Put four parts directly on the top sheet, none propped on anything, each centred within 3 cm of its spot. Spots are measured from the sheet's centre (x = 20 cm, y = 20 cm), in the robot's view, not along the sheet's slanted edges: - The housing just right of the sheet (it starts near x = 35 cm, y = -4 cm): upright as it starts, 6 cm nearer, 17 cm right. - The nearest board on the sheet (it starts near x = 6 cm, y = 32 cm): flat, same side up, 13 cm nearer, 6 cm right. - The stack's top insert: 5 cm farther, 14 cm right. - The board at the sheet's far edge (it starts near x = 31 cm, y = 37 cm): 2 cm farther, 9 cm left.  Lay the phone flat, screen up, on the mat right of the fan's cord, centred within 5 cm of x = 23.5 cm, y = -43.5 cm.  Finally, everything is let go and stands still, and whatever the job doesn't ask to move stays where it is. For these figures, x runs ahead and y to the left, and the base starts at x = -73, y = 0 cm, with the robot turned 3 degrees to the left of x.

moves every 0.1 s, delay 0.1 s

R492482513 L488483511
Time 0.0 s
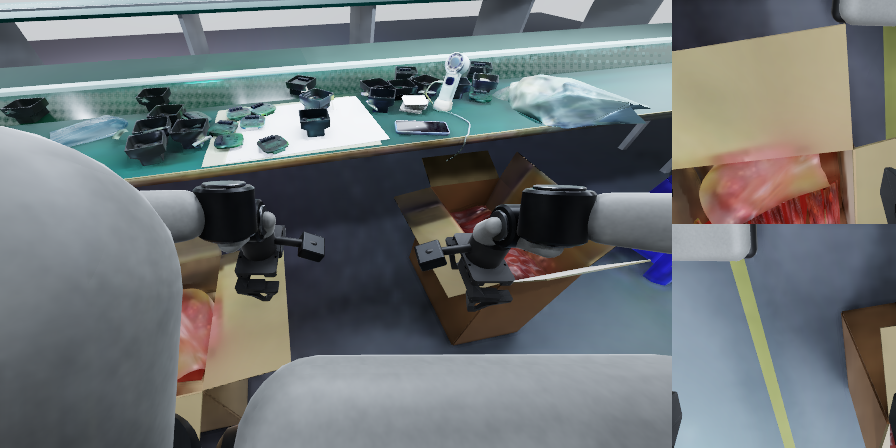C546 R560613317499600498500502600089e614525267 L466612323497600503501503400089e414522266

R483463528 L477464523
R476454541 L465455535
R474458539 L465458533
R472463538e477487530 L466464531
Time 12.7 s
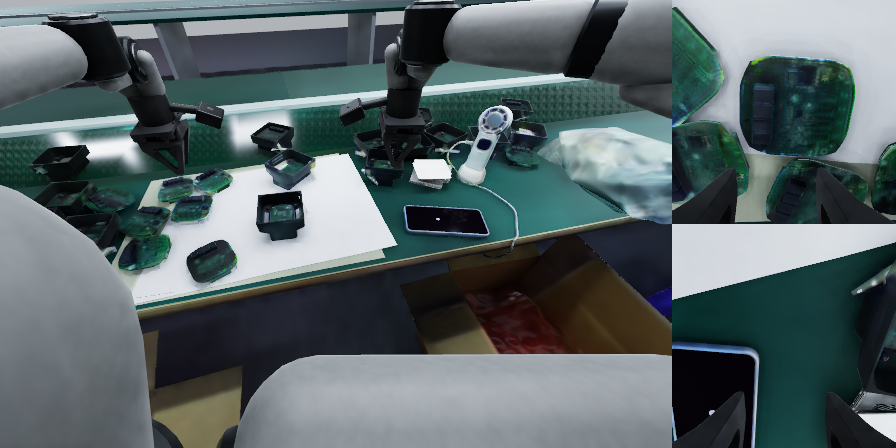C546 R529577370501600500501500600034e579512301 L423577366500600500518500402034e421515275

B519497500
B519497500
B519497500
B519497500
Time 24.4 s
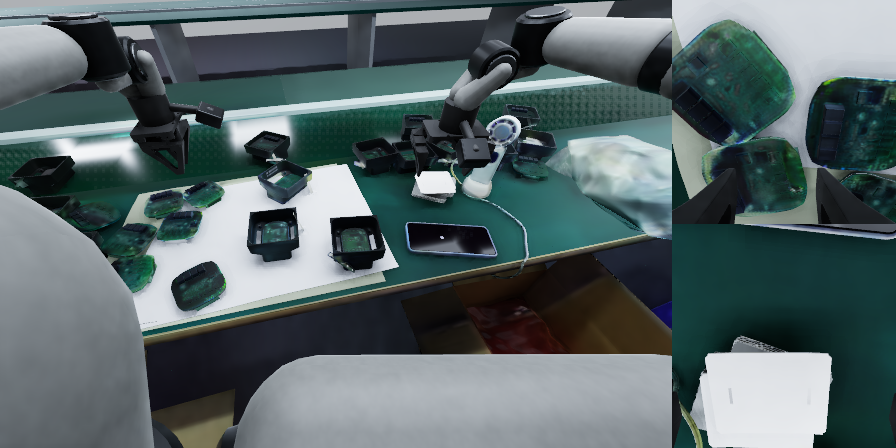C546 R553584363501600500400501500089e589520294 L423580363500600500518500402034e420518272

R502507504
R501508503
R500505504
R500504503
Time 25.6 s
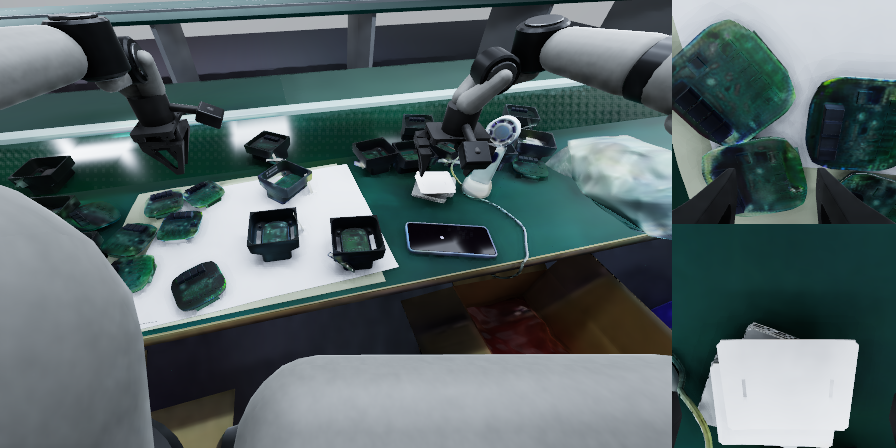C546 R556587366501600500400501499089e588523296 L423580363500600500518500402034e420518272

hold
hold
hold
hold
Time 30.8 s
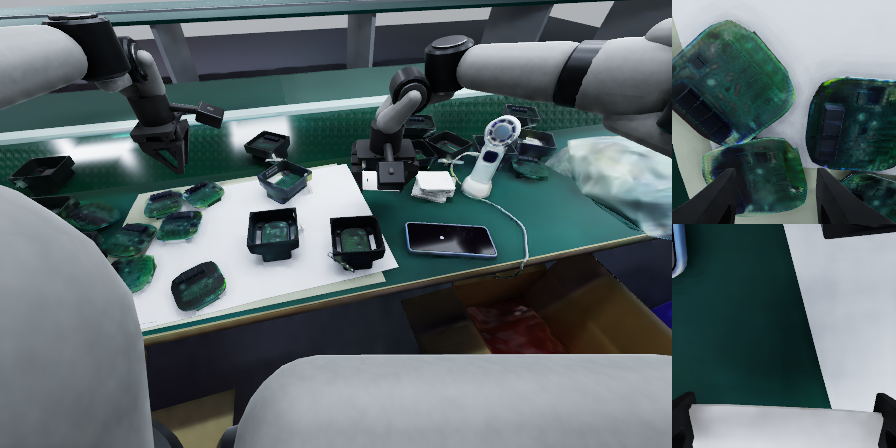C546 R522592359502600500400502505075e578522300 L423580363500600500518500402034e421518272

R459501493500502501500
R469499494
R474505495501500501500
R471511496
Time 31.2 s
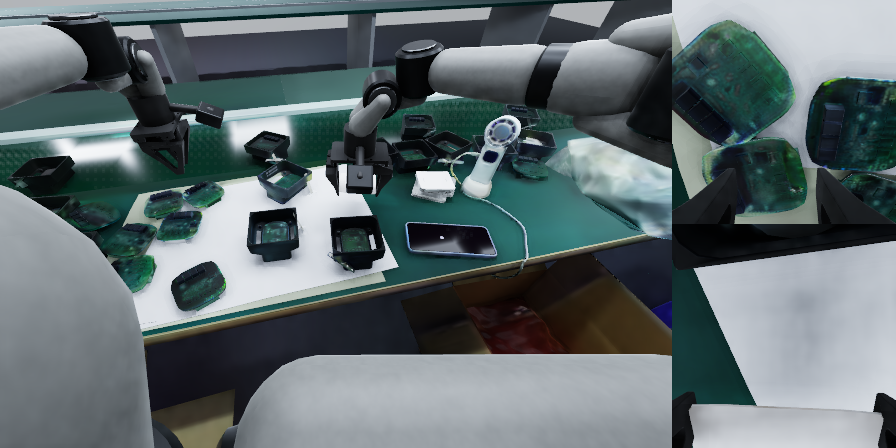C546 R510592356501600500400501507075e574523302 L423580363500600500518500402034e421518272

R467513495501501501500
R472522494
R485530498e488513505
R494526499e492510503
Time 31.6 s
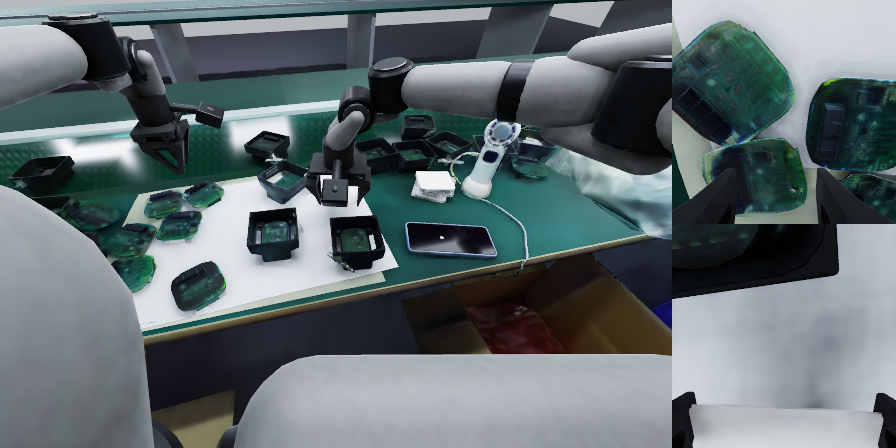C546 R501601354501600500400501507075e569526304 L423580363500600500518500402034e421518272

R496514501
R495503503
R494501502
R495501501501501501516
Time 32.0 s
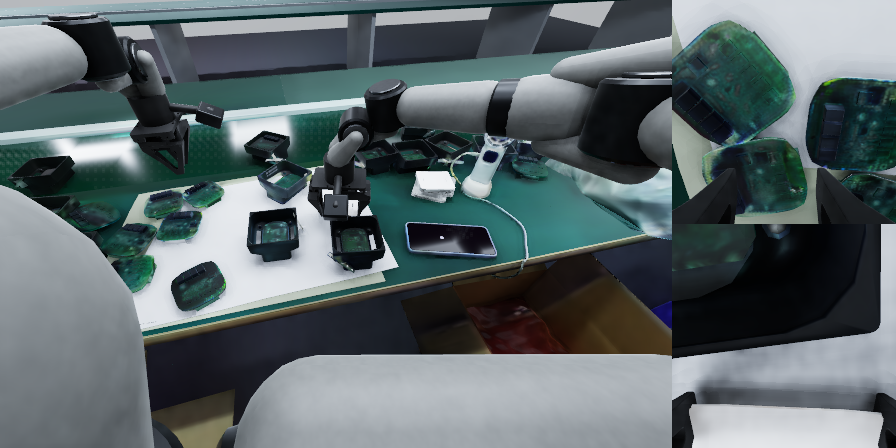C546 R502605354501600500400501508075e568528304 L423580363500600500518500402034e421518272

R495500502501501501516
R495499501501500501511
R495499501
R495499501
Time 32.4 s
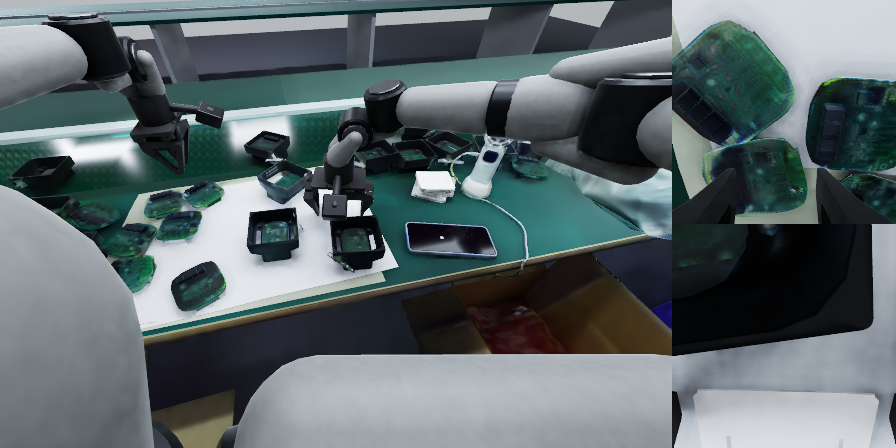C546 R501605355501600500400501509089e568529304 L423580363500600500518500402034e421518272

R497500501
R498492501
R499484500
R500469501
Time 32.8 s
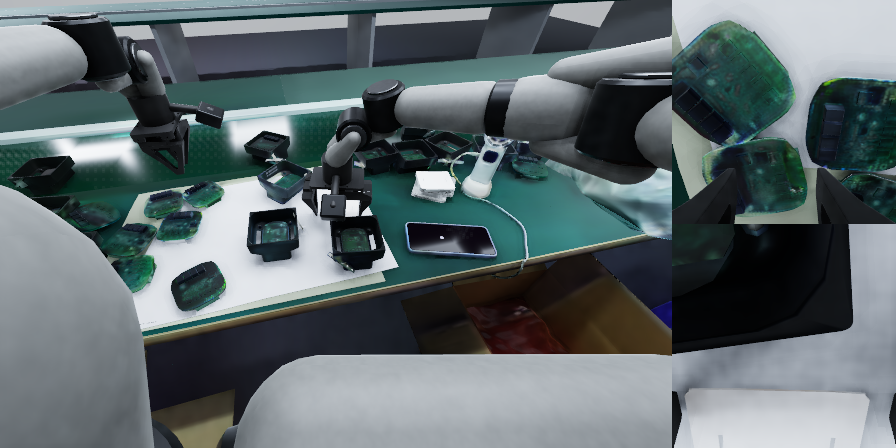C546 R500605355500600500400500508089e568528304 L423580363500600500518500402034e421518272

R500458501
R504471503
R503490500
R503502498
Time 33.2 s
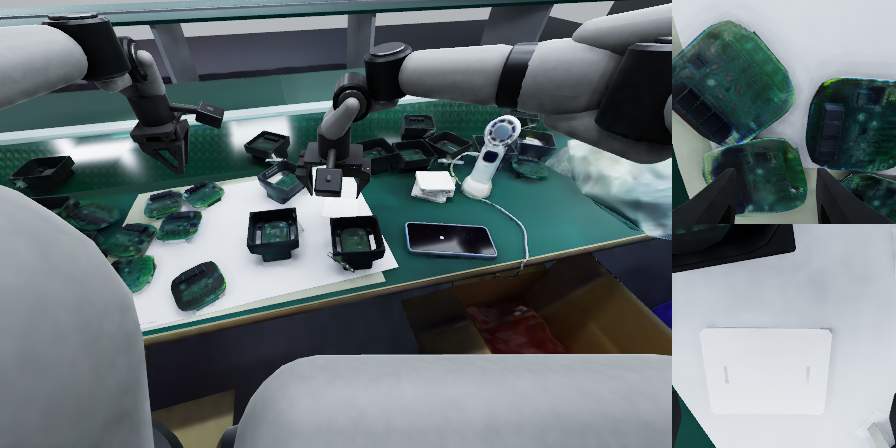C546 R499592356499600502400499509089e568522303 L423580363500600500518500402034e421518272

R503502498
R503500498
R503500498
R502500499
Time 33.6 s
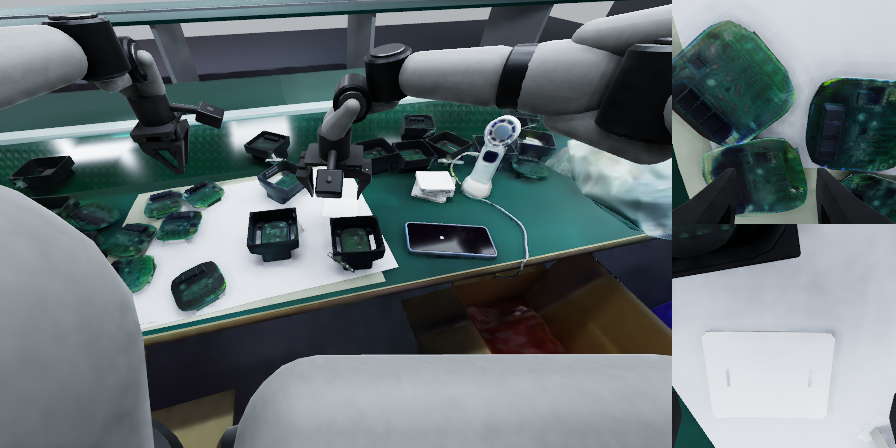C546 R499593355500600501400499509089e568523303 L423580363500600500518500402034e421518272

hold
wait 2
R512495496500504500500
R524489492500508500500
R526489497501515500500
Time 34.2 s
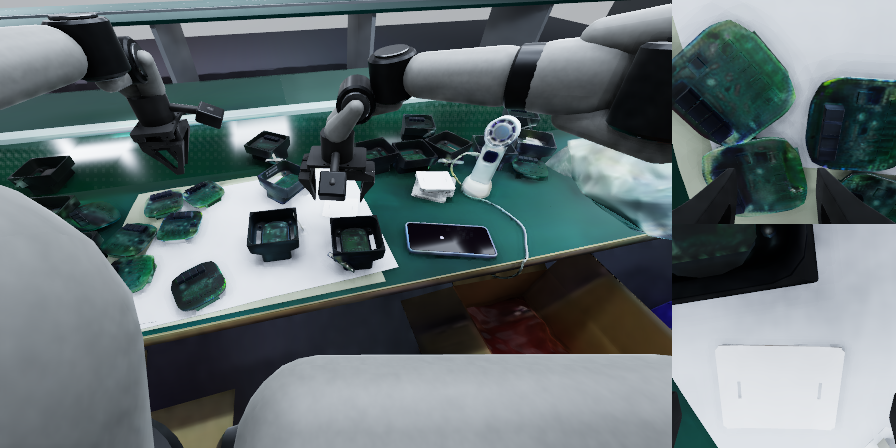C546 R504592352501600499401501512089e572521301 L423580363500600500518500402034e421518272

R521492501501519500500
R516497497501519501500
R516497496501519501500
R519496498501519500500
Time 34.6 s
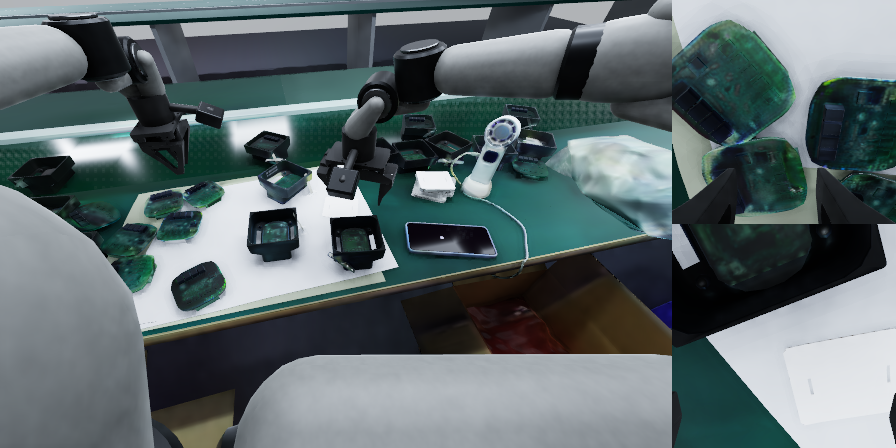C546 R511590350501600499406501535089e579516297 L423580363500600500518500402034e421518272

R521497498501520500500
R521498496501520501500
R522498496502519501500
R524497497502519500500
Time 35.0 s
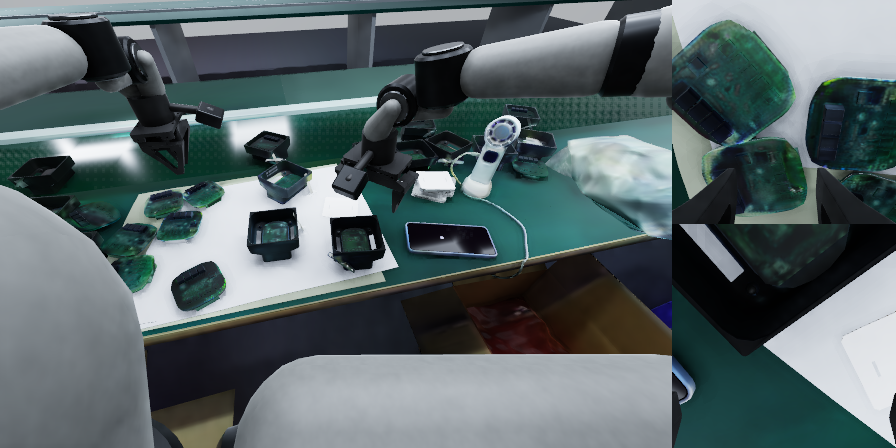C546 R520590347501600499421501562089e585511291 L423580363500600500518500402034e421518272

R524497496501520500500
R524497496502520501500
R524498496502519501500
R524498496501519500500
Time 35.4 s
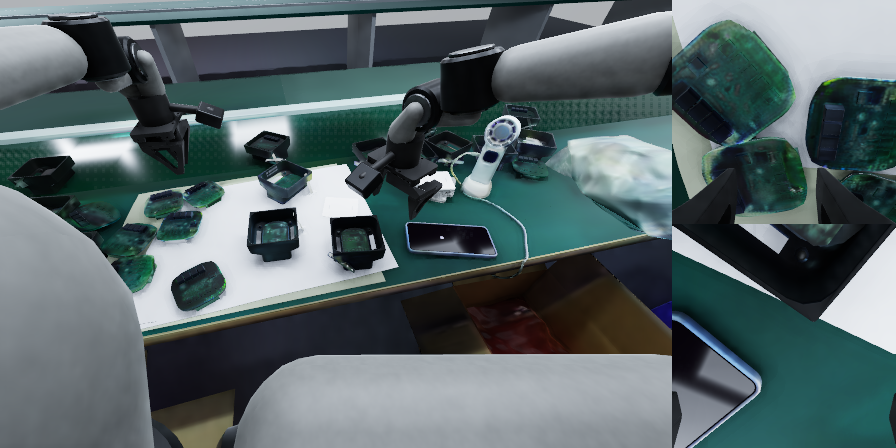C546 R528590344501600499438501579089e590508286 L423580363500600500518500402034e421518272

R524498496501520500500
R523498496502520500500
R523498496502519500500
R522498496502519500500
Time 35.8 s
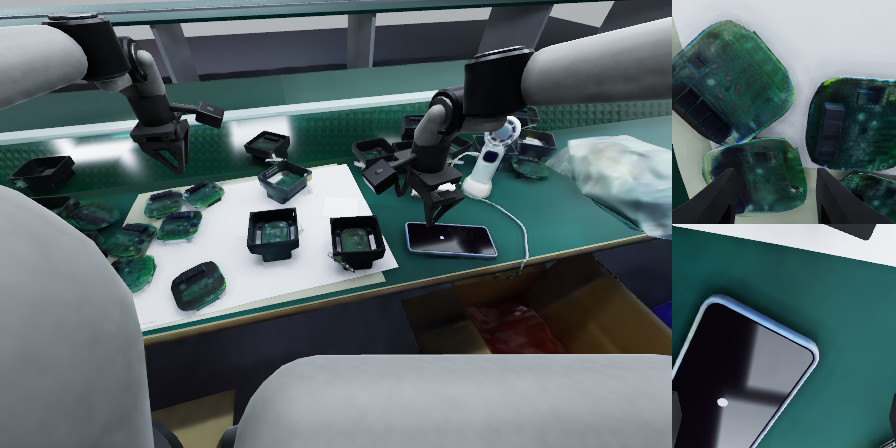C546 R539590341500600498465501594089e594506280 L423580363500600500518500402034e421518272

R521499497502520500500
R519499497501520499500
R517500497501519499500
R515500498502518500500
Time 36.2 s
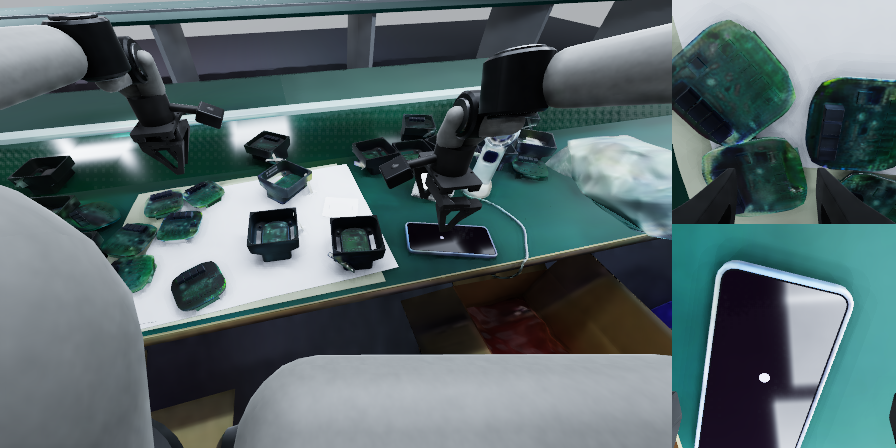C546 R546590339500600498492502600089e596505277 L423580363500600500518500402034e421518272

R515500498501519500500
R513503499501512500500
R509507499501503500500
R508507499
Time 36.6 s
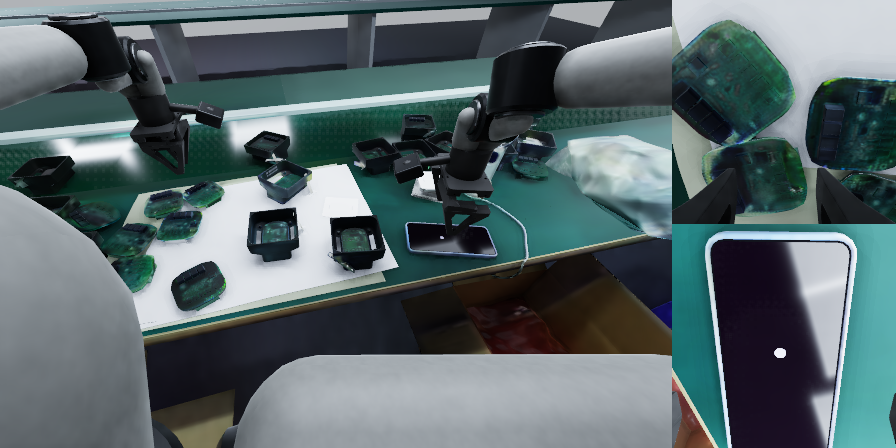C546 R551591338500600499509501600089e598506276 L423580363500600500518500402034e421518272

R507507500
R506505502
R505504501
R505503501
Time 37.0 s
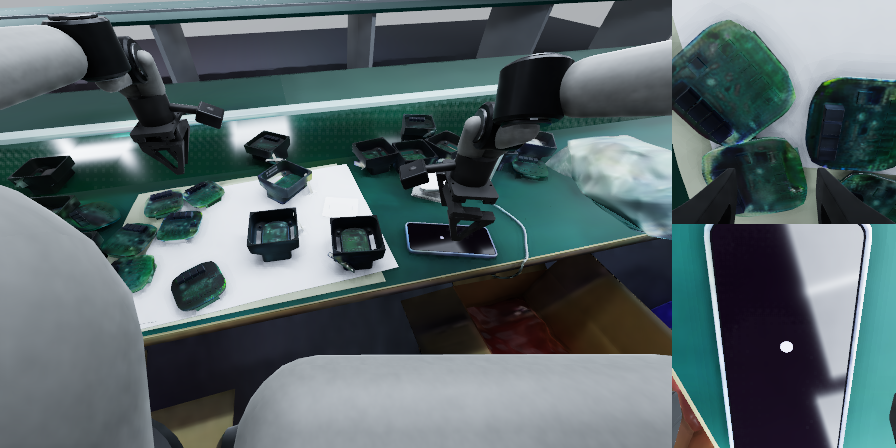C546 R553593337500600498509502600089e599507275 L423580363500600500518500402034e421518272

R504503502
R504504502
R504504502
R503502502
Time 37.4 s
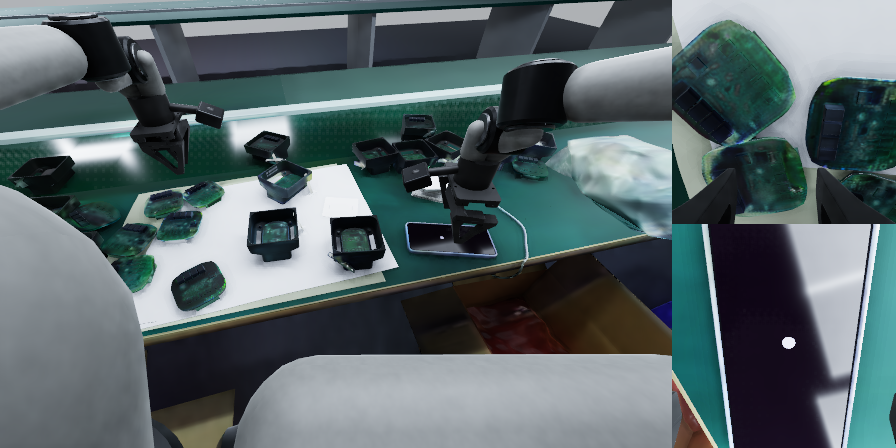C546 R555595336500600498509502600089e600507275 L423580363500600500518500402034e421518272

R501500502
R500500503
R501500503
R501500502
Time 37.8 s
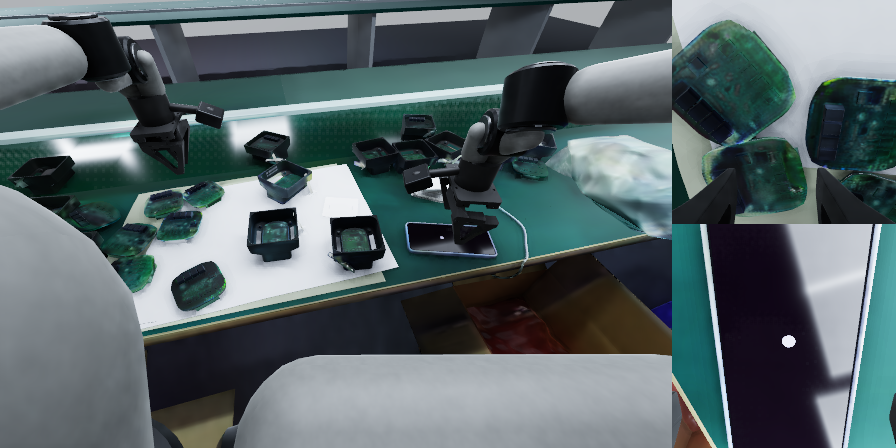C546 R555595337500600499509501600089e600507274 L423580363500600500518500402034e421518272

hold
hold
R502512500
R505524500
R503528497
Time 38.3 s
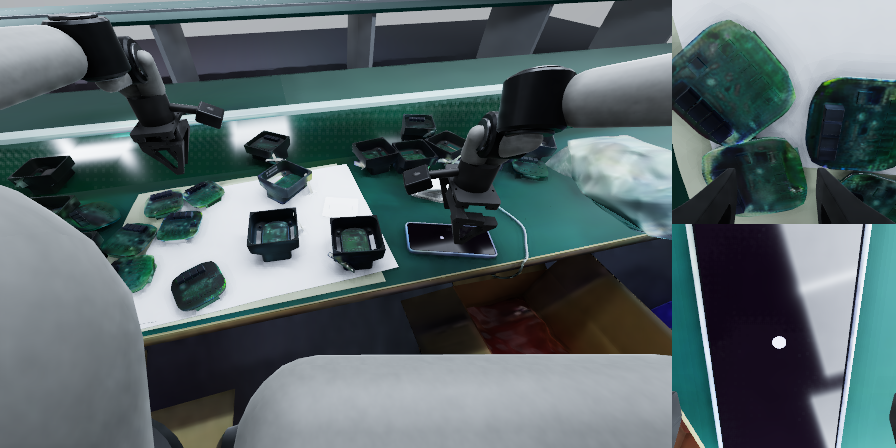C546 R556599337500600500509500600089e600509275 L423580363500600500518500402034e421518272

R501522498
R499514500
R498510501
R499507500
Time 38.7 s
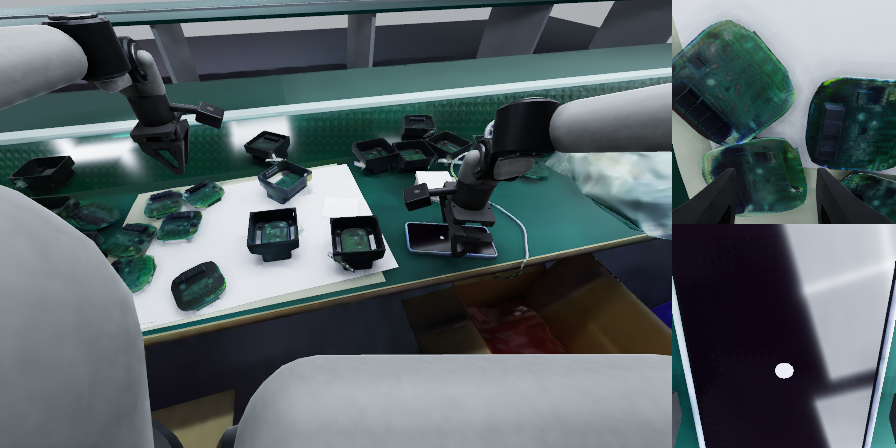C546 R557605336500600500510500600089e601512277 L423580363500600500518500402034e421518272

R499504500
R499501501500500500492
R499501501500500500492
R499501501500500500485
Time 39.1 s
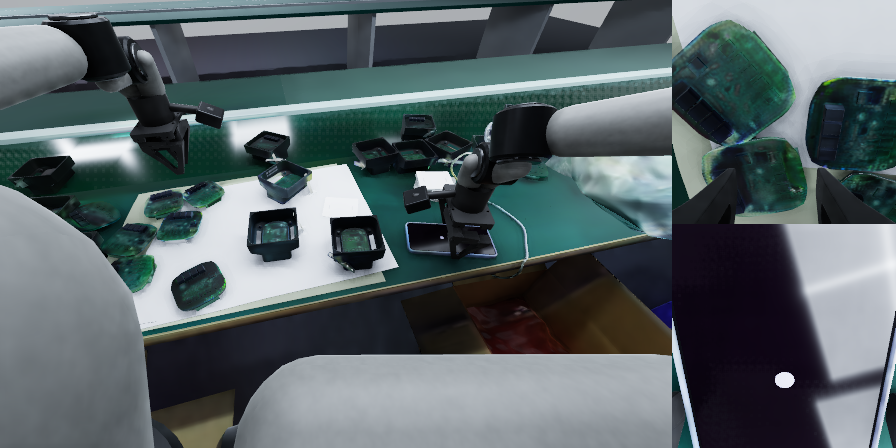C546 R557606336500600500510500600084e601513277 L423580363500600500518500402034e421518272

R498501500500500500485
R499500500500500500485
R499500500500500500492
R499500501500500500492
